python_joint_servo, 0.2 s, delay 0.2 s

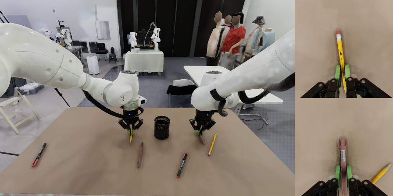R joints 9 17 3 -120 -1 138 14, 571 -292 16, 0 0 -100, 0 -100 0, 10. L joints -19 29 -11 -101 8 130 -34, 571 84 14, -1 1 -100, 0 -100 -1, 6. Camera -9 -8 534, 89 1 -46, 1 -100 0
right.servo_j([0.159, 0.299, 0.044, -2.089, -0.021, 2.405, 0.239])
right.gripper.move(0.010)
left.servo_j([-0.339, 0.502, -0.196, -1.769, 0.143, 2.262, -0.590])
left.gripper.move(0.006)

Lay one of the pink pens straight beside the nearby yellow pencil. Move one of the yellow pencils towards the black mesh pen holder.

right.servo_j([0.161, 0.306, 0.044, -2.088, -0.024, 2.414, 0.245])
right.gripper.move(0.000)
left.servo_j([-0.341, 0.504, -0.195, -1.766, 0.146, 2.265, -0.594])
left.gripper.move(0.000)
